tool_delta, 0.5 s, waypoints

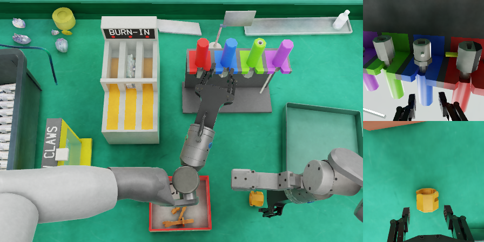R 220 783 115, -21 98 2, 9 0 100, 52. L 106 612 372, 32 -19 93, -95 0 32, 36. Camera 838, 2 93 38, 100 -2 0

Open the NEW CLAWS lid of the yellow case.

R500500500500500500500 L465526405503523463494
